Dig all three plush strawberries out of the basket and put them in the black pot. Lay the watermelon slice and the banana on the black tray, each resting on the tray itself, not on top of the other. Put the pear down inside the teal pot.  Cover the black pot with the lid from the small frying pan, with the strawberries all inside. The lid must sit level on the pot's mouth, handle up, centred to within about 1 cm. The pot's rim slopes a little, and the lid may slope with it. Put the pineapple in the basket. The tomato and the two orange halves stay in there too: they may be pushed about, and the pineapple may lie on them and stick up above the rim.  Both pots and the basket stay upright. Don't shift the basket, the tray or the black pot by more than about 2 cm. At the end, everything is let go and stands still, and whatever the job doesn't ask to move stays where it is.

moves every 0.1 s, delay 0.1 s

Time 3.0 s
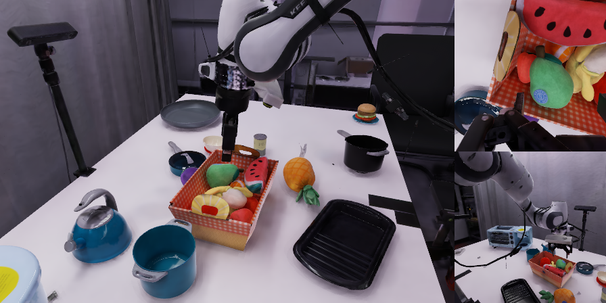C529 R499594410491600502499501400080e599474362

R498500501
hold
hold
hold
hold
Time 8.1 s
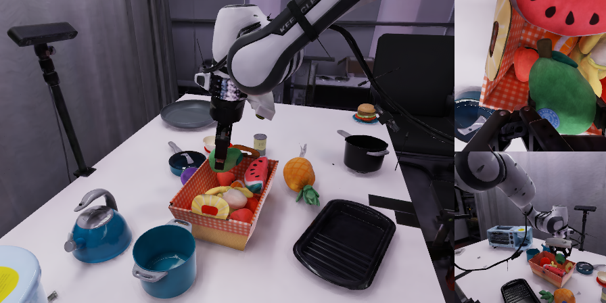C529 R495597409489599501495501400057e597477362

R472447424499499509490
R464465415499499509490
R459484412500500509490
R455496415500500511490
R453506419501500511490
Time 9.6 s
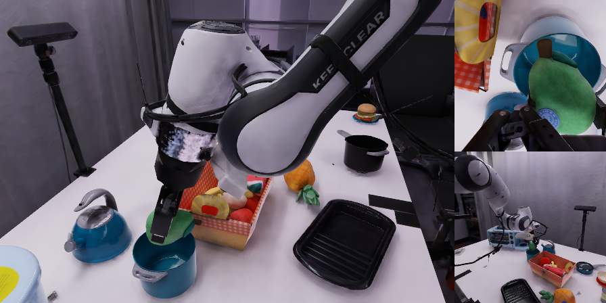C529 R471598350471596502495500400057e590478340

R483498500500500505490
R484498500500500505490
R485499500500500505490
R487501500500500504490
R491502499
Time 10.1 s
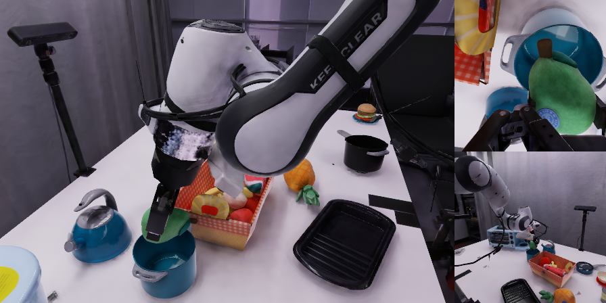C529 R468597350468595502495500400057e590478341

R494502499
R497501499
hold
R501499498
R501498498
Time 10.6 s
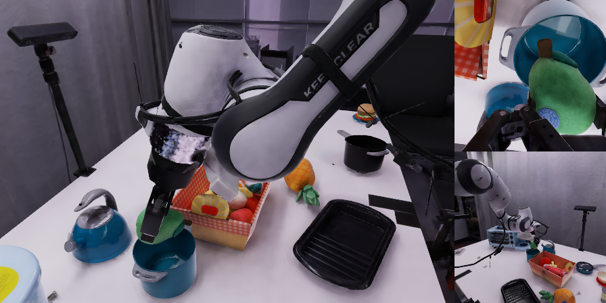C529 R466598351466594502495500400057e589480341

R502499498
R502499499
R502499499
R502499500
R502499500
R502499500
R500507500
R497516499
R497526499
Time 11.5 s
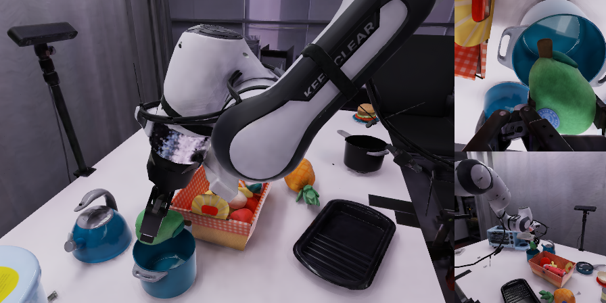C529 R466598350466594502495500400057e588481341

R496534499
R495538499
R494539499
R493537500
R492534500
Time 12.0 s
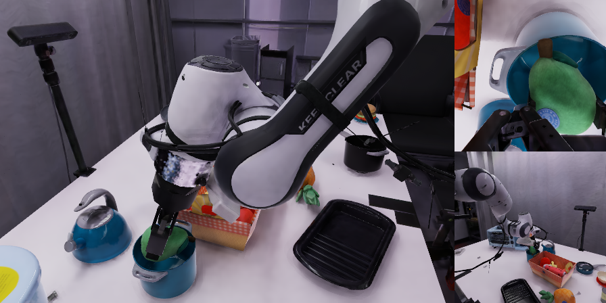C529 R467609350467595501495500400057e586486341

R492526501
R492520501
R495512501
R497506501
R498503501501500501514
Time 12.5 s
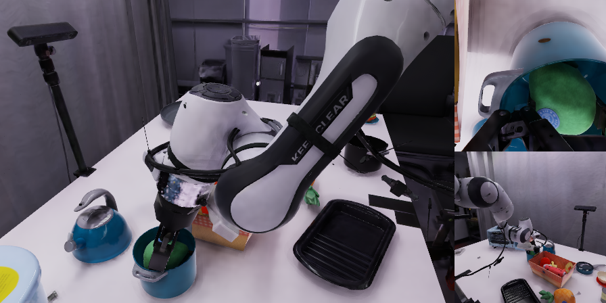C529 R467617349467594501495500400057e583492341

R498502501501500501513
R498502501500500500513
R499502501500500500508
R499502502
R499502502
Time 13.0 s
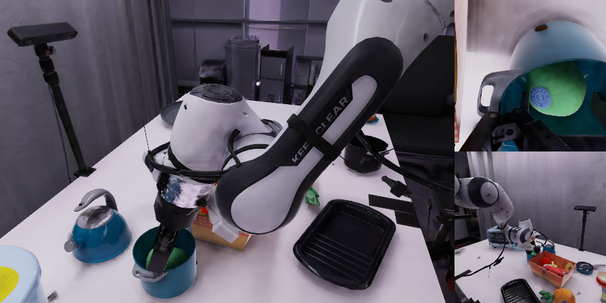C529 R467617349467594501495500400070e583492341

R499502502
R499502501
R499502501
R499502501
R499502501
R499501501
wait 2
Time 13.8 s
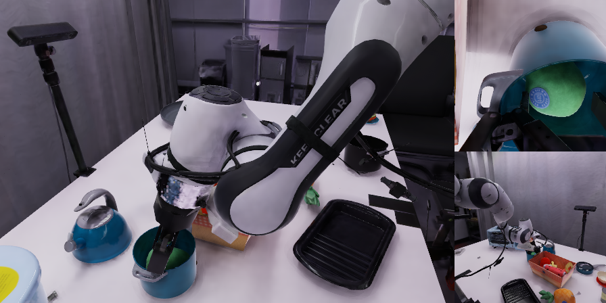C529 R467618349467594501495500400070e583492341

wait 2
R505490500
R510480499
R514461499
R518443499
R528433506497508495500
R537430513493517489500
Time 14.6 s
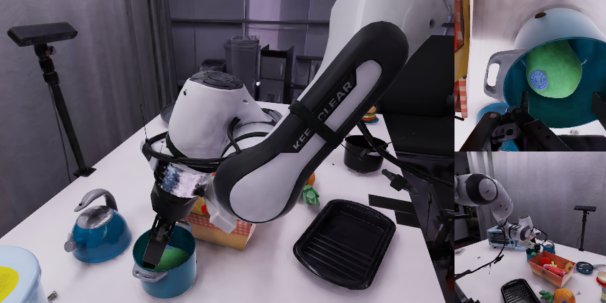C529 R466610350465594502494500400070e585488341

R545441523490526483500
R548452530488531481500
R548467533489534480500
R546478533490536480500
R541486532491536481500
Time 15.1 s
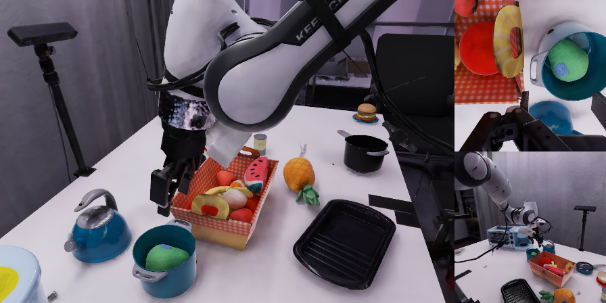C529 R477591361483599501462494408070e592475342

R537490530492537481500
R534493529494537481500
R531495530495537481500
R528498530497537481500
R526500530499537481500
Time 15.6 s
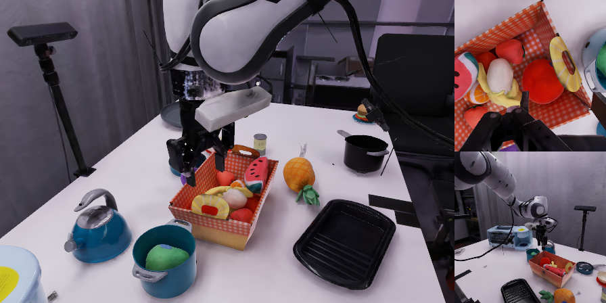C529 R491588376507600498424504435070e593475345

R525502531501537480500
R524502531502536480500
R524502533503536480500
R524503534505536480500
R525504536506534481500
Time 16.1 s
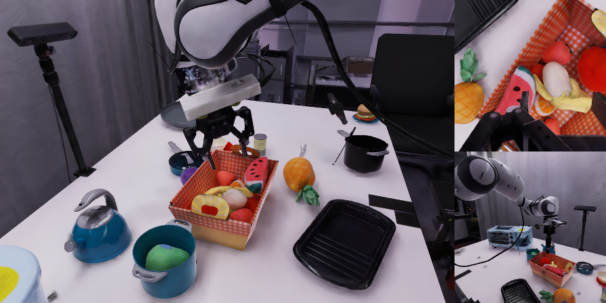C529 R503588391530595495407528475070e588485350

R526506536508533481500
R522509531507527484500
R518512525506522487500
R510513513503514492500
R505512504501508496500
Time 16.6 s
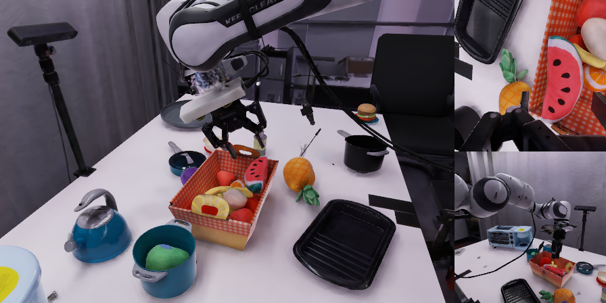C529 R514591405548588492413548512070e584499358

R500506496499504499500
R499499493498503500500
R498495493498502500500
R497494493497502500500
R498495493497502500500
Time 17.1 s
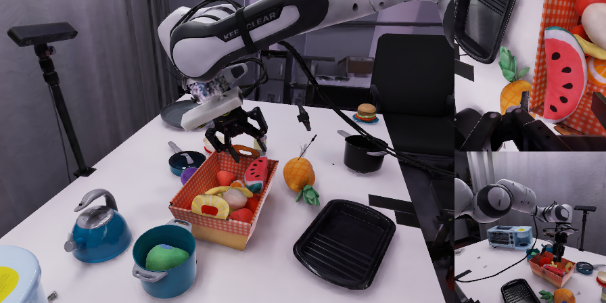C529 R515595407549587493415550516070e584504359

R499496493497502500500
R499497495
R500498497
R500499498
hold
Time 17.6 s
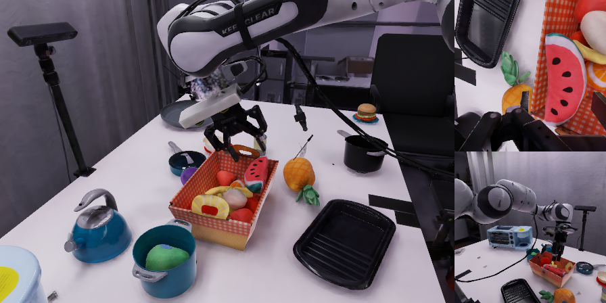C529 R515593405549586490415550517070e583505360

hold
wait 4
R498508501
R496516502500500501500
R499526502500501502500e499507501
R501534502
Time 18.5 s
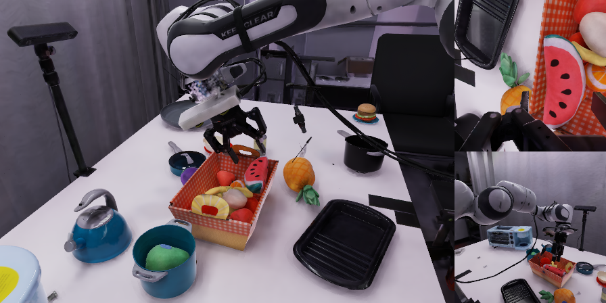C529 R515595405549586489415551516070e583506360

R504535502501501503500
R508533501
R509525499
R509517497
R508508495
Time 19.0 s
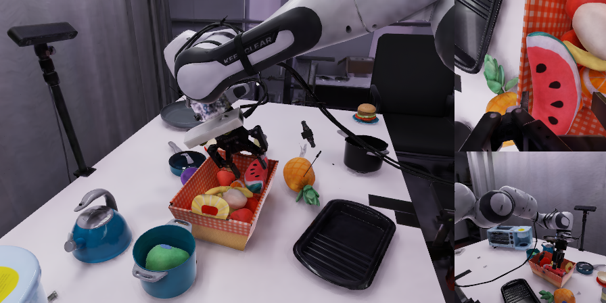C529 R516607406548587489415550518070e583509360

R507502494
R506499494
R506498494
R505498495
R504498495
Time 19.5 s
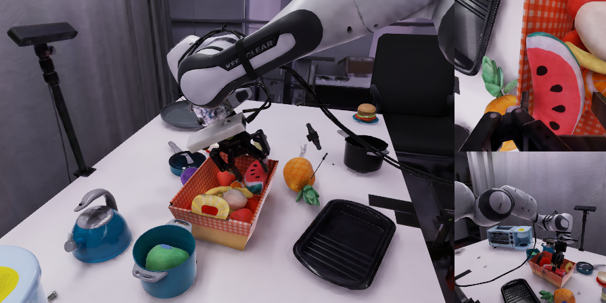C529 R517608406548587489415549518070e583507359

R504498496500500501460
R503498496500500501460
R505499495500500501460
R507503496499500500460
R510507496499500499460
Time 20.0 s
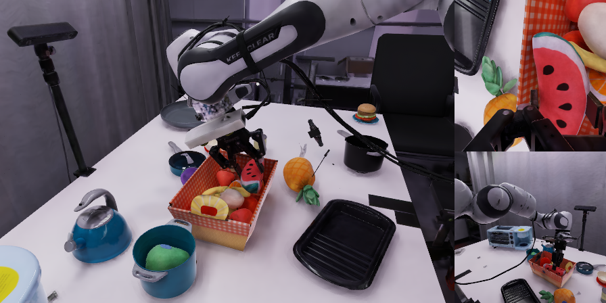C529 R516606405546588490414547518052e583505358

R511509498499500498460
R509508499499500498460
R506505500
R503503500
R501502500
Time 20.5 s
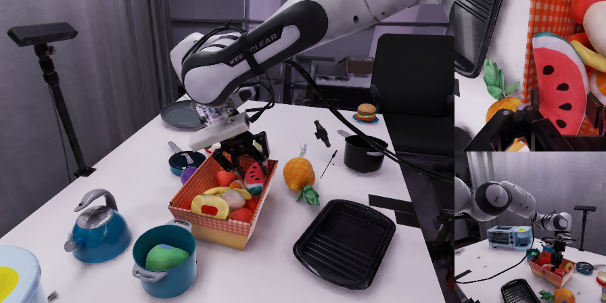C529 R518608405547588490414548518052e583502357

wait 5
R501491499
R501481499
R506463495499498502490
R512446491498495504490
R528444486498492507490
R531453485499492508490
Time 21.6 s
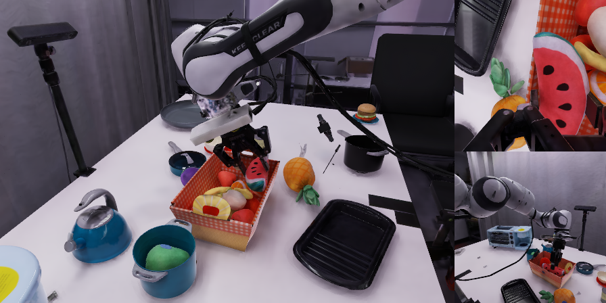C529 R519602404545589489413546515052e585496356

R548462479499490511490
R544474481499492508490
R557482476499489511490
R548487480499491509490
R560488475499487513490
